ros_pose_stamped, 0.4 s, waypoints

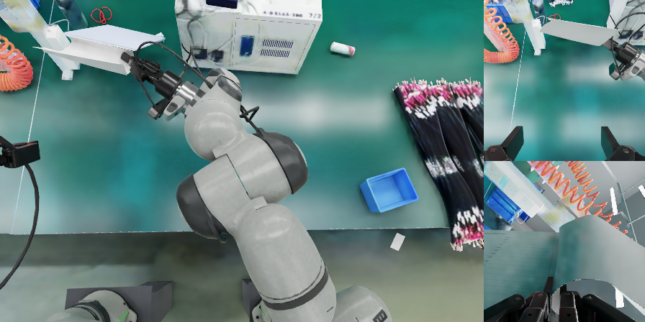R 709 199 257, 49 84 23, -70 22 68, 11. L 352 307 501, 50 0 -86, 0 -100 0, 88. Camera 163 -54 1047, 28 -9 -96, -2 -100 8
right_pose: {position: {x: 0.7093, y: 0.1991, z: 0.2574}, orientation: {x: -0.082, y: 0.613, z: 0.619, w: 0.484}}
right_gripper: {position: 0.0113}
left_pose: {position: {x: 0.3525, y: 0.3074, z: 0.5009}, orientation: {x: 0.965, y: 0.001, z: 0.261, w: 0.000}}
left_gripper: {position: 0.0882}

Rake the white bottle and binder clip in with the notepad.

right_pose: {position: {x: 0.7694, y: 0.1902, z: 0.2410}, orientation: {x: -0.059, y: 0.619, z: 0.602, w: 0.501}}
right_gripper: {position: 0.0000}
